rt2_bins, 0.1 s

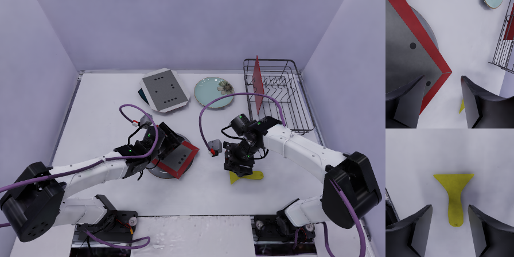R 184 -151 80, -9 31 -95, 99 -2 -10, 49. L 271 82 97, 73 -32 -60, 29 -66 70, 50. Camera -129 14 855, 52 1 -85, 3 -100 1

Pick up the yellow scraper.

0 127 126 121 127 127 129 96 130 125 130 123 117 137 83
